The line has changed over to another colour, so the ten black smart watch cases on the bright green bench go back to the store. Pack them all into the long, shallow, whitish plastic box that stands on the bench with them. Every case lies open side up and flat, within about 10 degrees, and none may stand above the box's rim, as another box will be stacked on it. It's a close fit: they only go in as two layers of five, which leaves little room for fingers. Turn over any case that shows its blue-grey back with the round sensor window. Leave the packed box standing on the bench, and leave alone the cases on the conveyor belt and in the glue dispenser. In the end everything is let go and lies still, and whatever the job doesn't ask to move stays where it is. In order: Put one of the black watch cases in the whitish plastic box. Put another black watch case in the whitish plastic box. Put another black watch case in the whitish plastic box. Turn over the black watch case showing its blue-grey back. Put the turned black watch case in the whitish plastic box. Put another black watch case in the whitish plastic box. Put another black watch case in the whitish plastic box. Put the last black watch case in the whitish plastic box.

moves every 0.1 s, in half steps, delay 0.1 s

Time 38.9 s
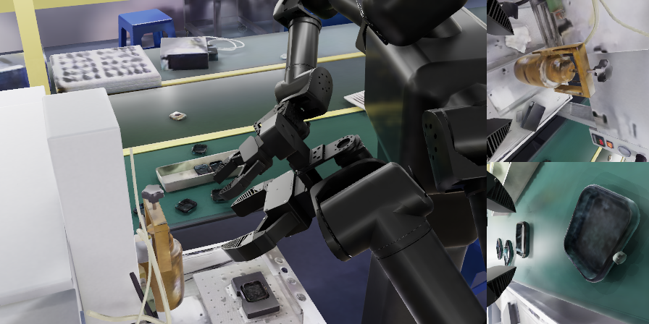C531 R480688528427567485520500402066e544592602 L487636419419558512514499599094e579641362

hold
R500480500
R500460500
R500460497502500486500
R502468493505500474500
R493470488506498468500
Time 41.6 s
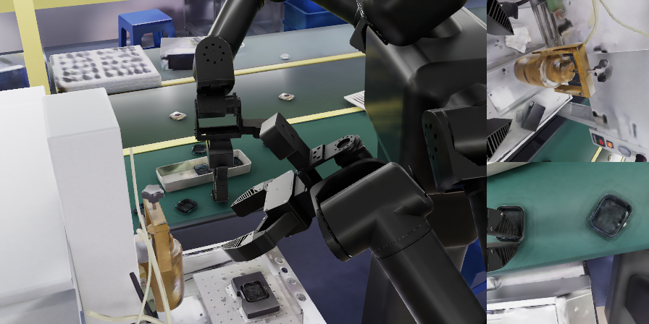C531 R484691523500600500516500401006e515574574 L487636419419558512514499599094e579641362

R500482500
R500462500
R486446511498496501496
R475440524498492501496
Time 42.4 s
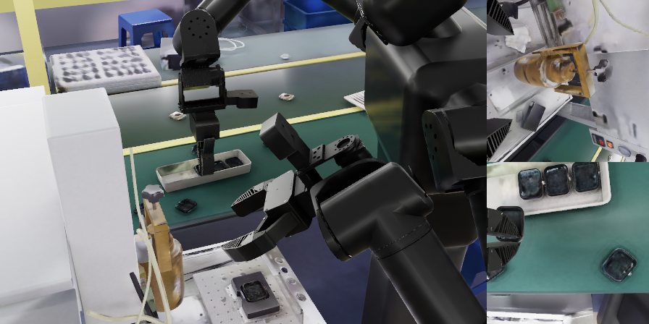C531 R473679536500600499532499405006e517570575 L487636419419558512514499599094e579641362

R448508554501484502496
R465512534500492500496
R487508512
R495502504
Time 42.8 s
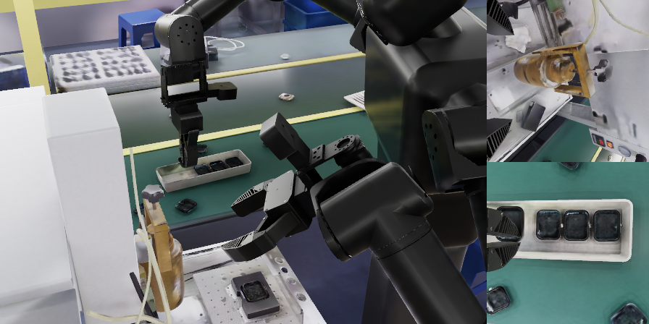C531 R464681546500600500541500409006e514573573 L487636419419558512514499599094e579641362

hold
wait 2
R502516499
R502532499
R503536500
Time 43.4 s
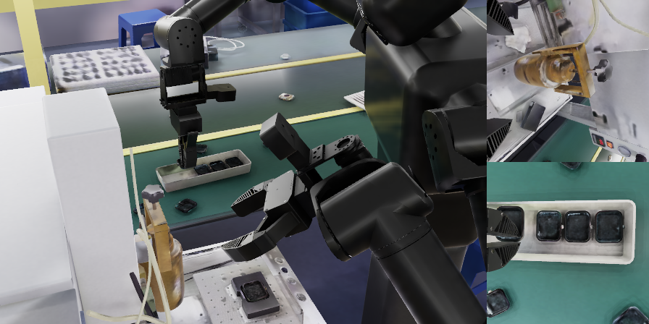C531 R463683546500600500541500409006e514574573 L487636419419558512514499599094e579641362

R501534502
R500526500
R500518500
R498510501501500502514
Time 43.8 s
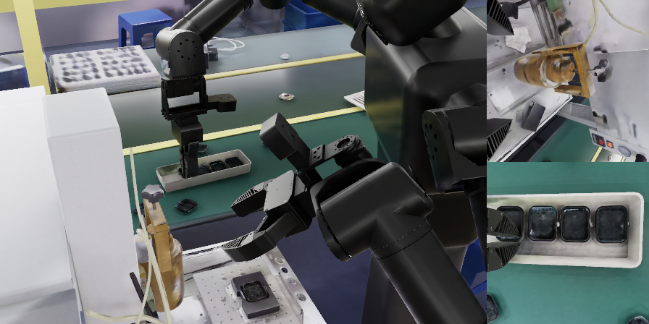C531 R463689546500600500542500409006e513578572 L487636419419558512514499599094e579641362

R498504504501500502507
R501494502
R502486499
R500472497
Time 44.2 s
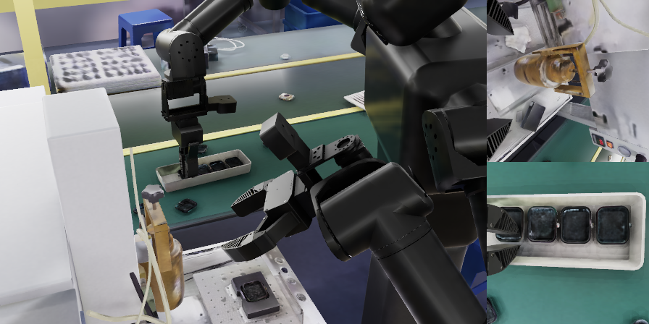C531 R463689546500600500542500409013e513578572 L487636419419558512514499599094e579641362

R499460498
R496456485500516500500
R496458471500530500500
R491474462501540502514
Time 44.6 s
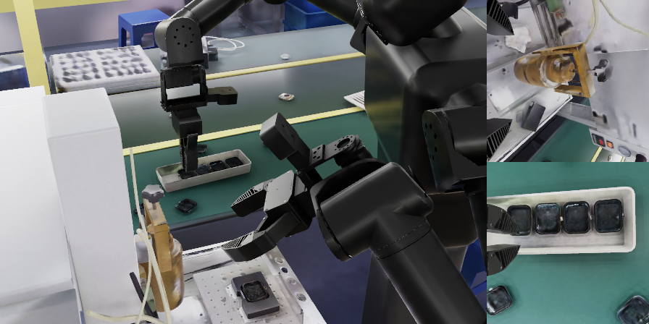C531 R464682543500600500534500406013e514574572 L487636419419558512514499599094e579641362

R491490454501550502514
R495500449500556500510
R497502442500562500500
R499502438502562499500
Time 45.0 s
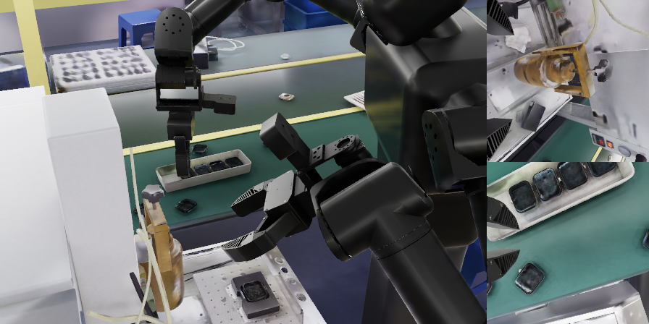C531 R461679532499600499494499400025e513573571 L487636419419558512514499599094e579641362

R502502439502560499500
R500506440500556500500
R501510442499552498500
R505518459500534497500
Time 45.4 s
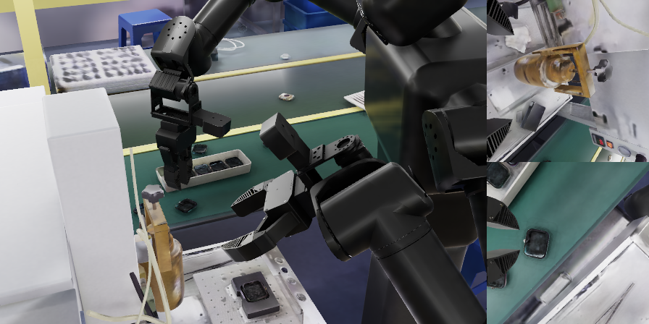C531 R460680519499600500450499413025e512573570 L487636419419558512514499599094e579641362

R505526476502518499500
R504518492500510500500
R505506496
hold
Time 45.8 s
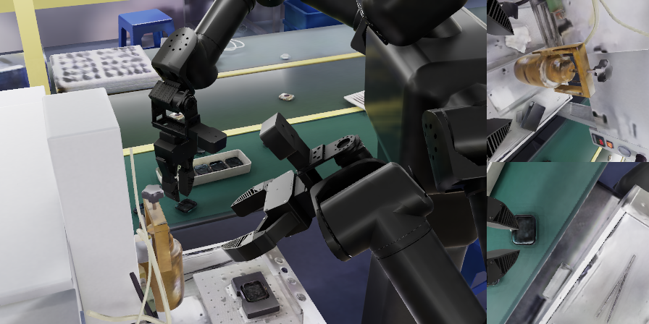C531 R460683515500600500439500421025e510575567 L487636419419558512514499599094e579641362

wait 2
R501512494500500500492
R500526487500500500492
R500532490502500499494
R498530494
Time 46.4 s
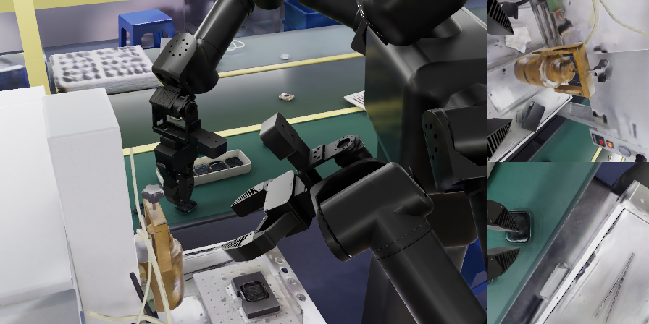C531 R461687514500600500439500421019e510576566 L487636419419558512514499599094e579641362

R496522498
R500516500
R498510501500500500482
R498506501500500500482
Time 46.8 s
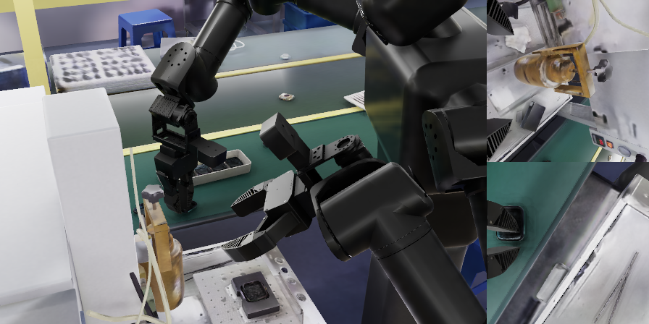C531 R461691513500600500439500421011e508579564 L487636419419558512514499599094e579641362

R498502501500500500490
R500500500500500500495
R498478501500500500495
R498458501500500500495
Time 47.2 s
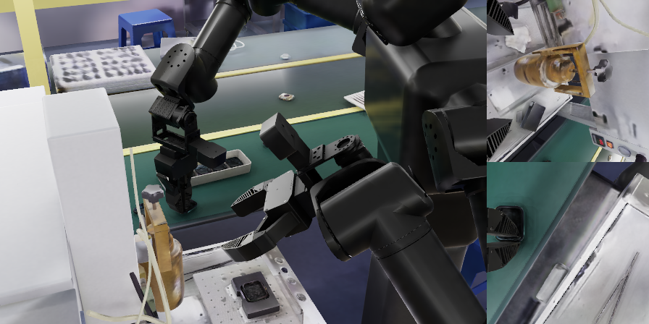C531 R461690513500600500439500421006e508579565 L487636419419558512514499599094e579641362

R496442511500486503495
R494440522500474500495
R487462542500458500495
R479484558500444503495
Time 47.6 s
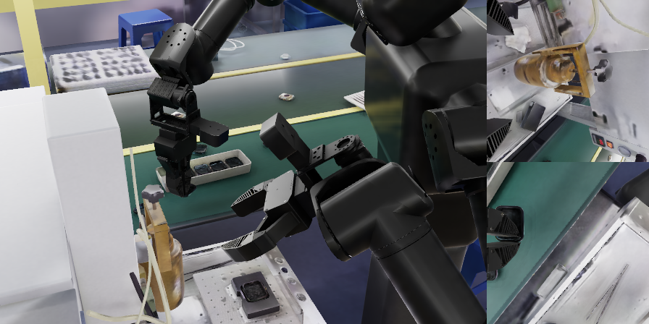C531 R460680516501600500452500412006e511575567 L487636419419558512514499599094e579641362

R481496569501440502495
R480500567503438500495
R481500562502440499495
R480498557500444500495
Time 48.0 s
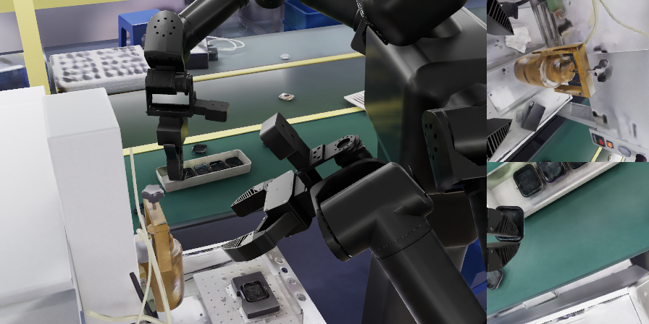C531 R457679529500600500498500400006e510576567 L487636419419558512514499599094e579641362

R483500550500450500495
R485500541500456500495
R489506528498466501495
R493512520498474501495
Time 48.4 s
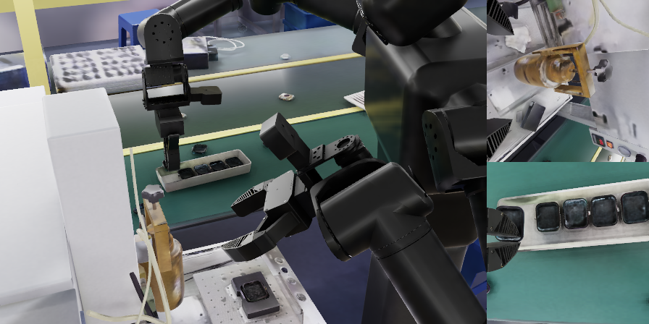C531 R454680539500600500534500406006e508578564 L487636419419558512514499599094e579641362

R501510512500486500495
R503504500
hold
hold
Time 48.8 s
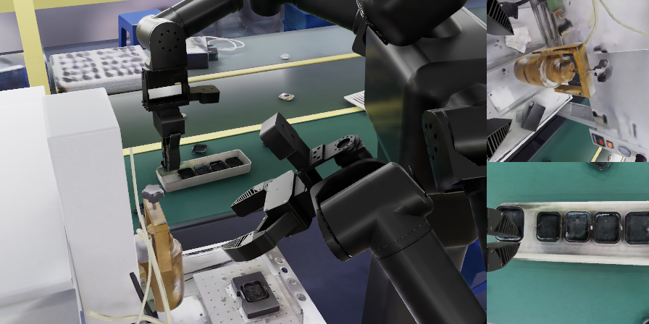C531 R453681541499600500542500409006e508579565 L487636419419558512514499599094e579641362

hold
R501514502500496500495
R501528502502490499495
R504536499500492497495
R502536496
R500528503
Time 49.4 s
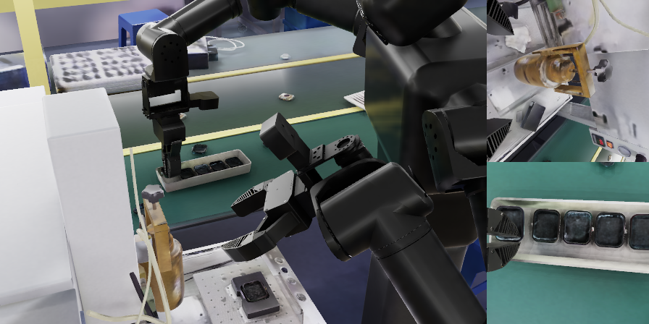C531 R454686541500600500546500411006e508582564 L487636419419558512514499599094e579641362

R501520502
R500510503500502500514
R498506504500500500506
R500494503
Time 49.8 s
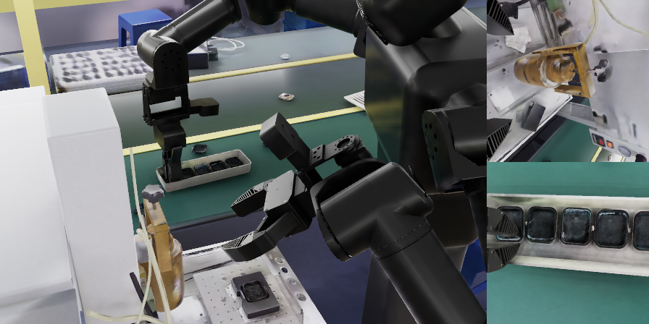C531 R454690541500600500546500411010e507584564 L487636419419558512514499599094e579641362

R502486499
R502468499
R502454499501502502500
R526454495501514502500
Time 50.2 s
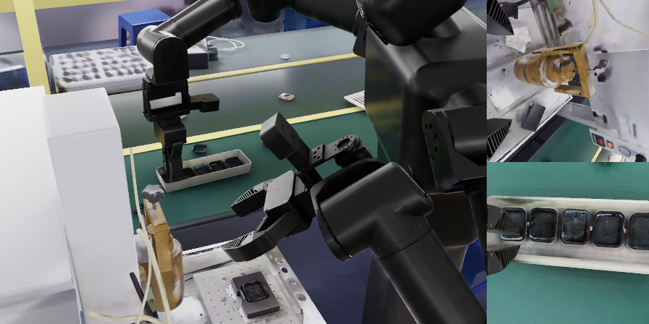C531 R454686541501600500546500411012e508582565 L487636419419558512514499599094e579641362

R554460492500522500500
R580478493500530500515
R595492487498538501515
R616502486499542498511
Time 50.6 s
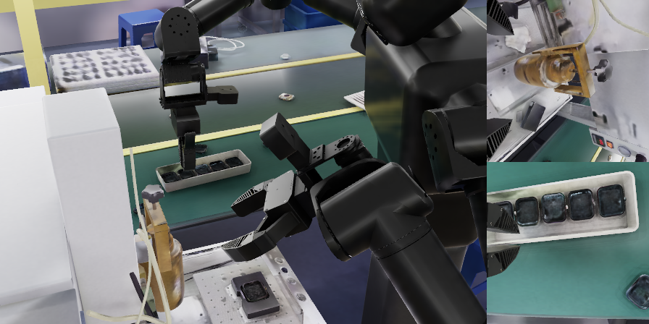C531 R466679539499600500526501404019e516578577 L487636419419558512514499599094e579641362

R625500484499544498500
R630500480499544498500
R628500477499544498500e587518567
R624502475498542497500e581524555
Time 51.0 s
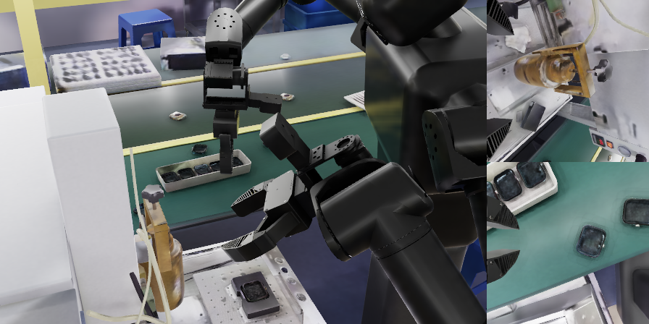C531 R490679537499600501491501400026e533580594 L487636419419558512514499599094e579641362

R619506479499540498500
R585516484499526498500
R555526487498514497500
R522518496500508500500
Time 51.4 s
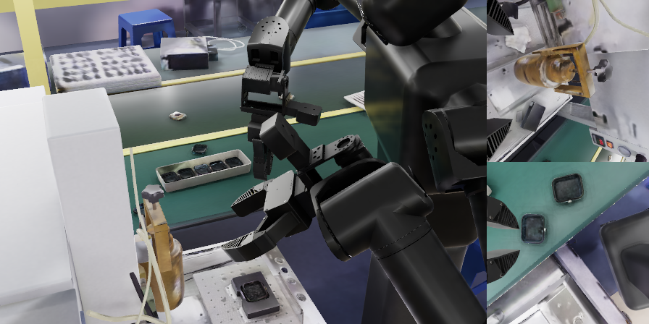C531 R509682533500600500467500406026e546585603 L487636419419558512514499599094e579641362

R512506499
hold
hold
hold
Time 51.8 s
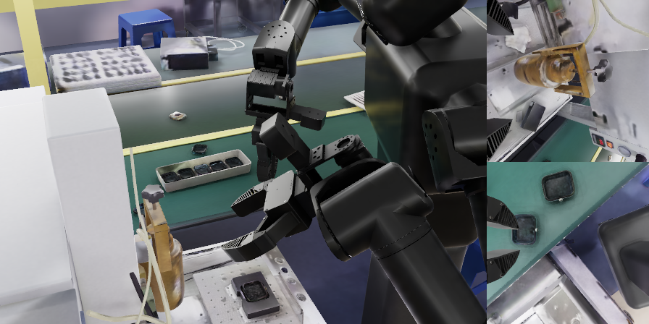C531 R511683533500600500465500406026e547587603 L487636419419558512514499599094e579641362

hold
R502514493500498500492
R504526489500498500492
R506532491499500498493
R502532496
R500524500
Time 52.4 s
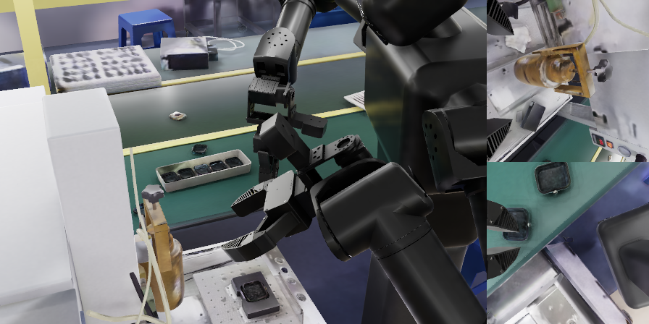C531 R512688531500600499465499406018e544587601 L487636419419558512514499599094e579641362

R501518502
R501510502502500499483
R501504502502500499483
R498502501500500500490
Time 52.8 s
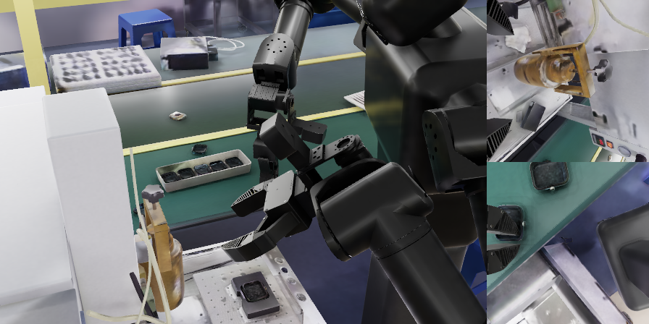C531 R512691531500600500466500406008e542587601 L487636419419558512514499599094e579641362

R498500501500500500495
R498478501500500500495
R498458501500500500495
R487444510500490503495
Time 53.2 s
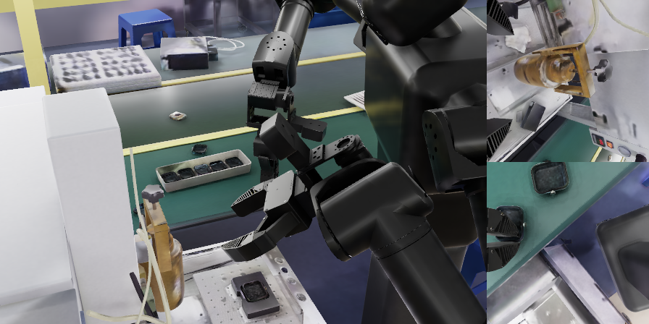C531 R512688532501600500465501406006e543587601 L487636419419558512514499599094e579641362

R478440524500478503495
R461462544500466503495
R449484558500454503495
R442494573500448503495
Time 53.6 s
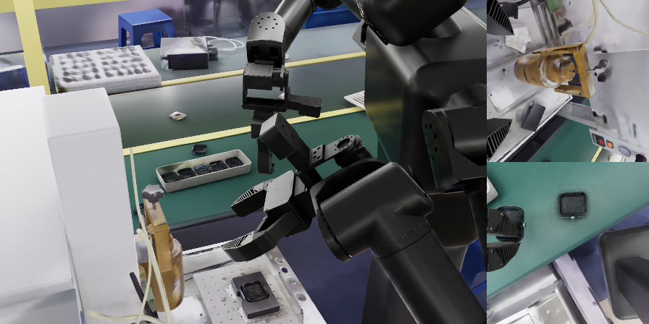C531 R509680538501600500487500401006e547585603 L487636419419558512514499599094e579641362

R440494577501444502496
R442496576501446502495
R442498573501446502495
R459506555501460502495
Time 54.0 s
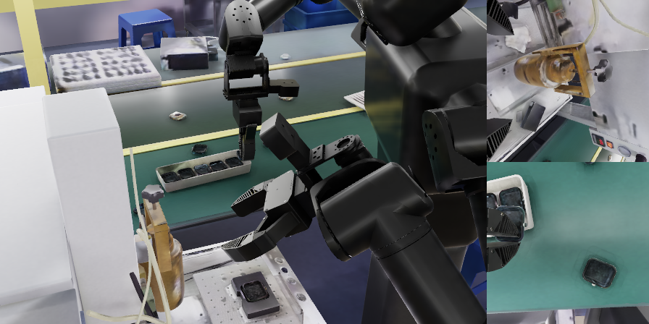C531 R498680553500600499530499404006e543581600 L487636419419558512514499599094e579641362

R474510535500476500495
R491508514502488499495
R496500501
hold
